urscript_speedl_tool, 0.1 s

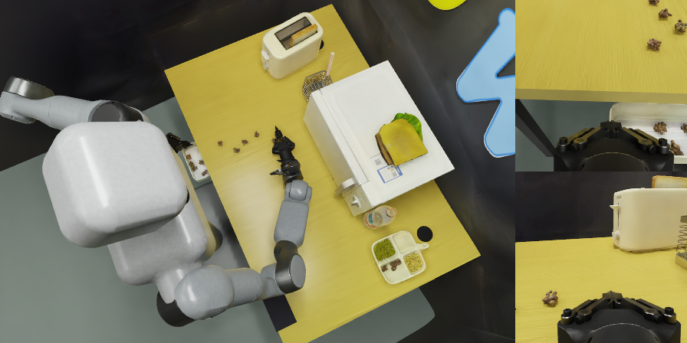R 74 1356 532, -26 25 93, 96 0 27, 0. L -275 1413 479, 63 74 24, 41 -5 -91, 1. Camera 1361, 0 97 25, 100 0 0

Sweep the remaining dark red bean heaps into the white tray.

speedl(in_tool([0.003, -0.059, 0.009, 0.13, 0.00, -0.04]), a=5) # right
rq_move(255) # right
speedl(in_tool([0.000, 0.000, 0.000, 0.00, 0.00, 0.00]), a=5) # left
rq_move(255) # left
